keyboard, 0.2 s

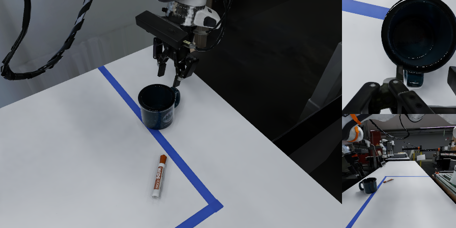R -6 547 605, -20 96 -19, -71 -1 70, 56. Camera 674, 0 76 66, 100 0 0

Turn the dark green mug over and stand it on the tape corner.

> f4
